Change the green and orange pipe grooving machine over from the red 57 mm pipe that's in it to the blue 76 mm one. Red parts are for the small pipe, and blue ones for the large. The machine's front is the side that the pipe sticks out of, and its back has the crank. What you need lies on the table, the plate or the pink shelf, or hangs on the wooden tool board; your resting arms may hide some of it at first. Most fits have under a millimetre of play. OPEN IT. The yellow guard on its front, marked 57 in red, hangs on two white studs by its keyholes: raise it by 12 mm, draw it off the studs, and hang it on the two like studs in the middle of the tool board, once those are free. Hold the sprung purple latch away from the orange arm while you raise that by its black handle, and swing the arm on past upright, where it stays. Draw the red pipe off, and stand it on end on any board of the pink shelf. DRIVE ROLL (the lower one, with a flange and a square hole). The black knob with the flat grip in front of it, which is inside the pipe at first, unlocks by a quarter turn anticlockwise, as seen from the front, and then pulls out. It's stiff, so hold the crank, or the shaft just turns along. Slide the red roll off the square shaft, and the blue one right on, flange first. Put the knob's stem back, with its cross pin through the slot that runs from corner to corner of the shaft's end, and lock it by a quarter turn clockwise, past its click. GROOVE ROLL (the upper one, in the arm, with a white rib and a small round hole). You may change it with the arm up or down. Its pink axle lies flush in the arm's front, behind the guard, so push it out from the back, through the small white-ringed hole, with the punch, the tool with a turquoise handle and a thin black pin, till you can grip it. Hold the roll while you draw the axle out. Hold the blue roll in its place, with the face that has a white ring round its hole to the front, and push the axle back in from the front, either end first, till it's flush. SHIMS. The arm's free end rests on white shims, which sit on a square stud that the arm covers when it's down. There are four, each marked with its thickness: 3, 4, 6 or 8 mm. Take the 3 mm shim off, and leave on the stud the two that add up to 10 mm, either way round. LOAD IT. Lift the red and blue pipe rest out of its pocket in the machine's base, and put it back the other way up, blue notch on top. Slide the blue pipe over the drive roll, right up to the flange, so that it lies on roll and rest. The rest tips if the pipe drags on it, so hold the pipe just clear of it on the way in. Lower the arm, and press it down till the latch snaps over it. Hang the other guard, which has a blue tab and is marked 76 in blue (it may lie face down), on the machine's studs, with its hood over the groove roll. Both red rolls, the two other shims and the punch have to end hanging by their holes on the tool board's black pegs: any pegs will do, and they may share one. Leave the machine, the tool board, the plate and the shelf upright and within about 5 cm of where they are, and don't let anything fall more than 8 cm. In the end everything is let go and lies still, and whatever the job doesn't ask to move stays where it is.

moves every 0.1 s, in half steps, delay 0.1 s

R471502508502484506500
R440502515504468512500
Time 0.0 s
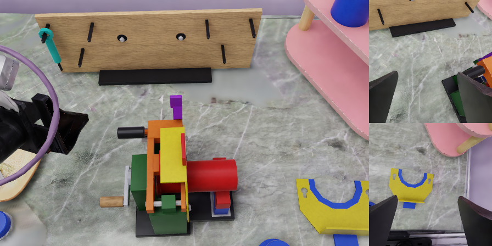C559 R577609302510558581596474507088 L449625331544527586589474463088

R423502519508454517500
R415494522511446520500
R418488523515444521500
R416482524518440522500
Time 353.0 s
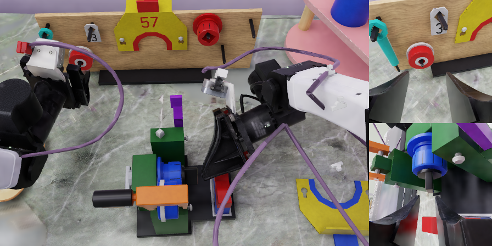C559 R505648314410526466496574567023 L442641368517509598598504482055

L477564436465544518500
L484576433463546515500
L482578433461546516500
L465576425461548516500
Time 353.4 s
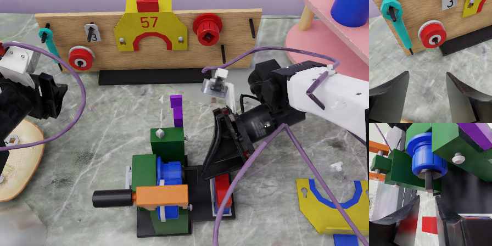C559 R505648314410526466496574567023 L431645360533526591593509464055

L450562425464546516500
L475542443473542511500
L482542440472544510500
L480546434471546508500
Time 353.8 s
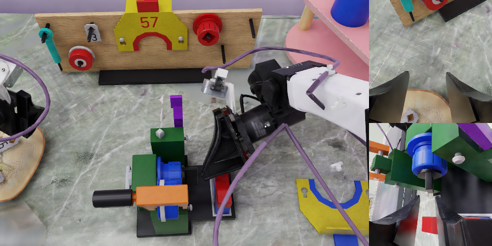C559 R505648314410526466496574567023 L421652352542542580586508450055

L483542441474538506500
L468546438472536507500
L470558431466538509500
L478556438468534505500
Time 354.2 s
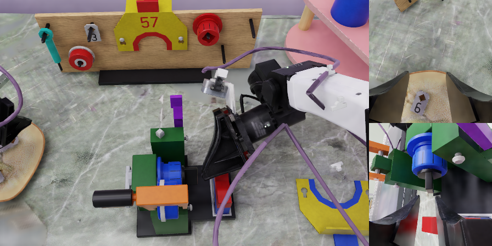C559 R505648314410526466496574567023 L414653348548550572580510440055

L473552435468534505500
L483548434470536501500
L485542440472536500500
L485538450476530496500
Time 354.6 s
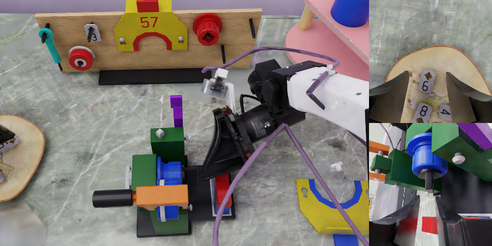C559 R505648314410526466496574567023 L405657342551564558570508429055

L493534459479524494500
L496530467484518493500
L497526474487514493500
L498526478487512493500
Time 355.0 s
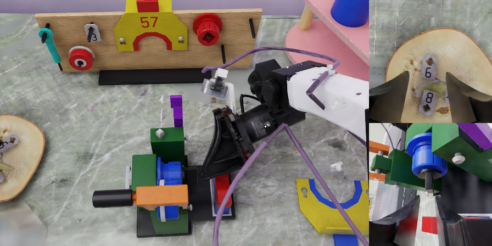C559 R505648314410526466496574567023 L401658339554568549563506423055

L498524481487510493500
L496526483488510494500
L495528481488508494500
L496528480488506494500
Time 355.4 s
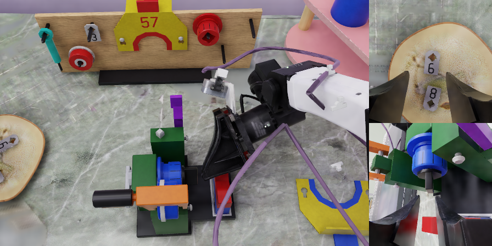C559 R505648314410526466496574567023 L399658339555569547561506421055

L502528480487506493500
L508526481487504493500
L510524484488504492500
L512526483488504492500
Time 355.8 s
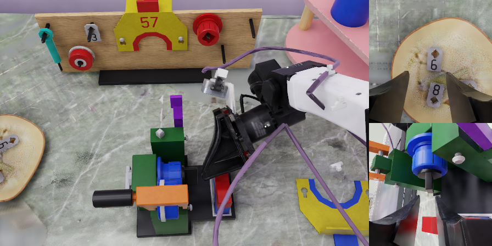C559 R505648314410526466496574567023 L397658339555570546560506420055

L510524484490504490500
L510522487491502492500
L508512491495502494500
L505502496
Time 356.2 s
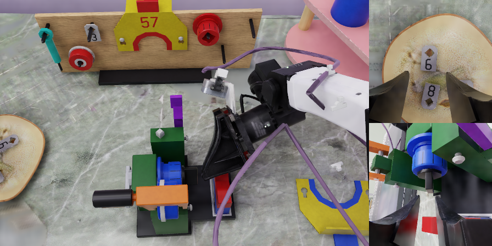C559 R505648314410526466496574567023 L398661337557571542559501419055

hold
hold
hold
hold
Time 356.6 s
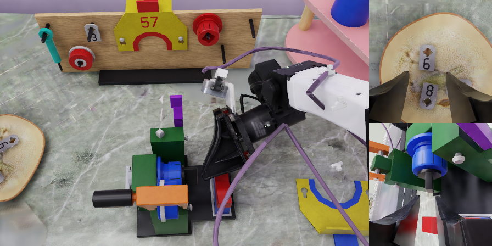C559 R505648314410526466496574567023 L398662337557571541558500419055

L504498502
L505514509503504500490
L507528515504508502490
L508534517504510505492
L510534515504510505500
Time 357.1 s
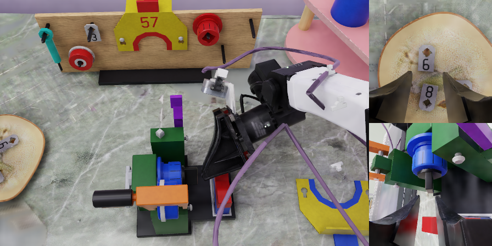C559 R505648314410526466496574567023 L398664337558570540558499418046

L510528515504508505500
L511526514504508505500
L513528510503508503500
L512524508503506503500
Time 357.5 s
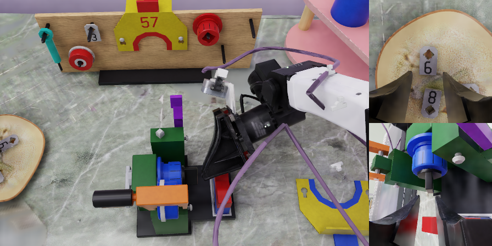C559 R505648314410526466496574567023 L398667338559570540556500417046

L512524506
L511524504
L514524501
L515524496497504500500
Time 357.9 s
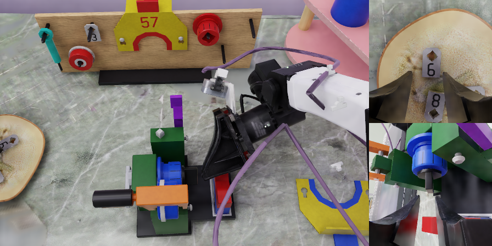C559 R505648314410526466496574567023 L398668339559570540555502417046

L518522493496504498500
L518518493
L516516495
L516512495
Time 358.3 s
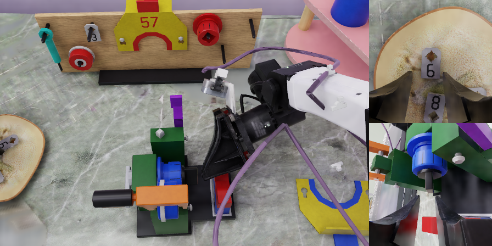C559 R505648314410526466496574567023 L398670339559570540555501417046

L516512495
L516512495
L515512496
L510510497
L503506500
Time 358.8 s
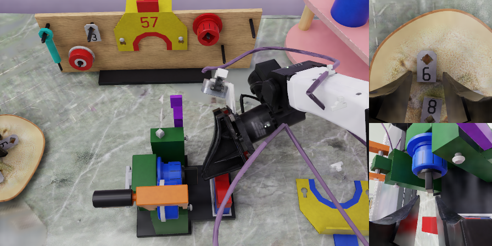C559 R505648314410526466496574567023 L400671338560570538554500416046

hold
hold
hold
hold
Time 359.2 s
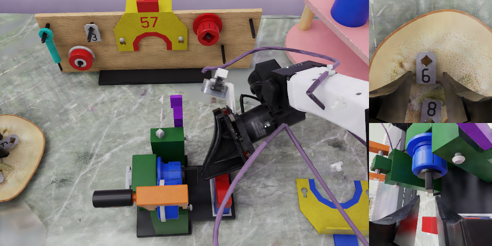C559 R505648314410526466496574567023 L400672339560570538553500416046

hold
L499502498
L499506498
L499506498
L499504498
L499504498
L499504498
L499504498
L499504498
L499504498
L499504498
L499504498
L499504498
L499504498498500501470
L499504498498500501470
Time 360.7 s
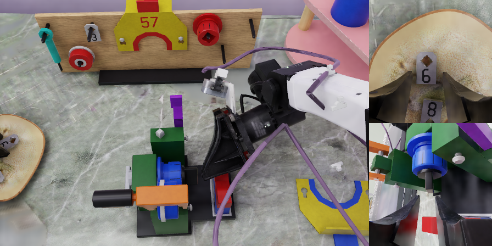C559 R505648314410526466496574567023 L400672339560570538553500415042

L497504497498500501479
L496502498498500501490
L496502498500500503490
L497502500500500503490
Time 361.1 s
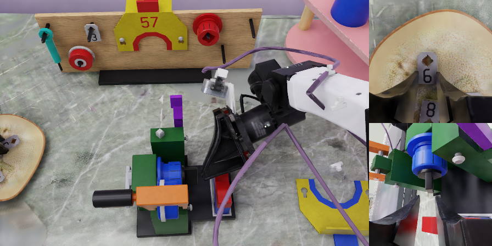C559 R505648314410526466496574567023 L400672339561570538554500416027

hold
L496502498
L496502498
L497502500
L499484496498500501490
L501464494
L499456496
L496448501
L496448501
L495448507
L495452509505500503490
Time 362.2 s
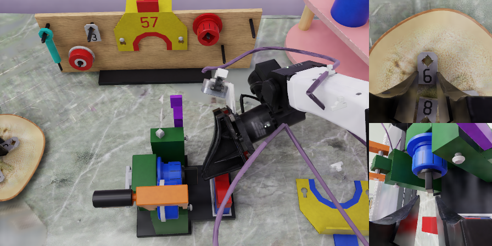C559 R505647314410526466496574567023 L401672337561571536553497415027

L494452512507500505490
L493452513508500504490
L493452516508500504490
L494454515508500504490
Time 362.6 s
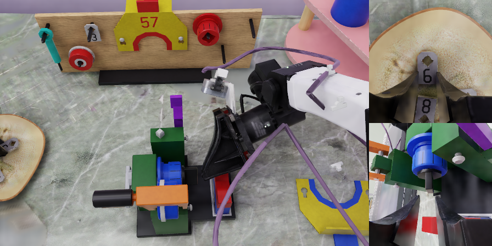C559 R505647314410526466496574567024 L400670337561571535553497415027

L496466508507500502490
L501484502
L503500497
L503506497
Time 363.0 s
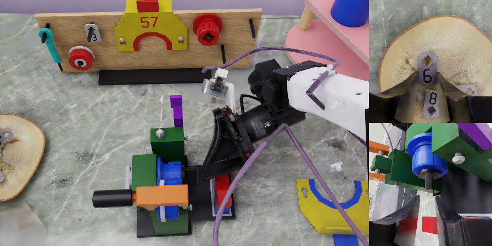C559 R505647314410526466496574567024 L399665339559571538553501415027

L503506500
L501506502
L501506502
L501506502
L501506502
L501506502
L501506502
L501506502
L503506500
L502506499
L502504499
hold
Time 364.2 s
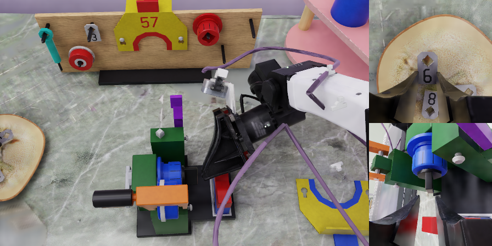C559 R505647314410526466496574567024 L400665338559571538553500415027

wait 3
L527488489497502497490
L552476479493506495490
L577464468489510493490
L567462472491508495490
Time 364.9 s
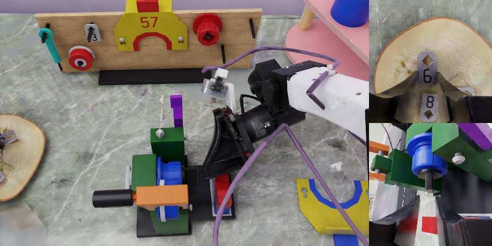C559 R505647314410526466496574567024 L401666338560571537552499415027

L581442476495510497490
L592430477497512497490
L603430478499514498490
L608430477499516498490
